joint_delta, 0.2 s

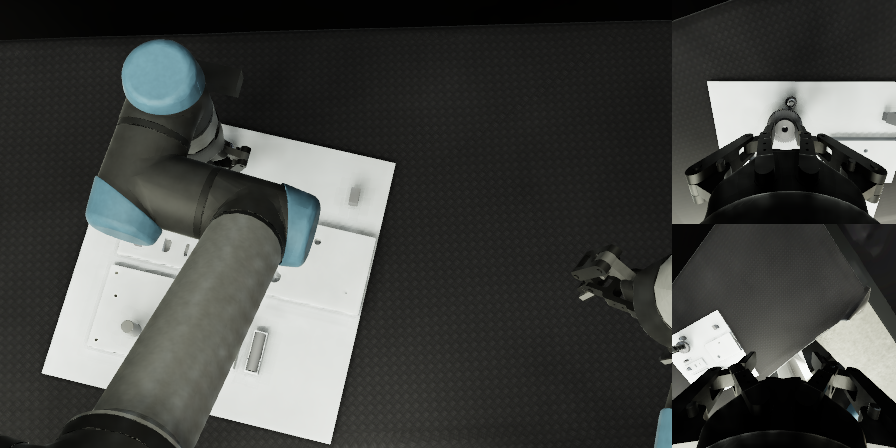R joints -204 -116 116 -89 -89 18, 331 -244 318, -1 2 -100, -67 -74 -1, 85. L joints -199 -64 106 -132 -90 -3, 588 189 57, 1 0 -100, -28 -96 0, 31. Camera 246 34 1099, 24 -1 -97, -5 -100 0

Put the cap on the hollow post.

L499502501497500499469
